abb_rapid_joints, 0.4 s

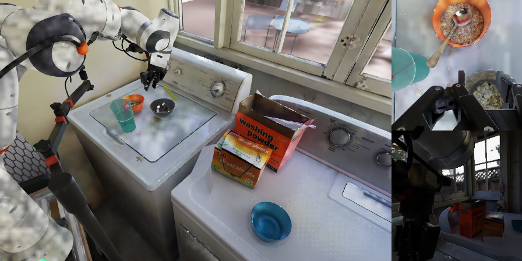R joints 20 30 10 -88 17 112 98, 552 394 164, -24 28 -93, 95 27 -17, 40. Camera 235 -459 685, 41 62 -67, 83 -56 0
MoveAbsJ [20.4,29.7,10.0,-88.1,16.7,112.4,97.6], vmax, fine, tool0;
g_MoveTo 40.1;

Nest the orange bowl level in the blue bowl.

MoveAbsJ [24.8,41.2,10.0,-71.6,15.6,107.3,105.2], vmax, fine, tool0;
g_MoveTo 40.0;
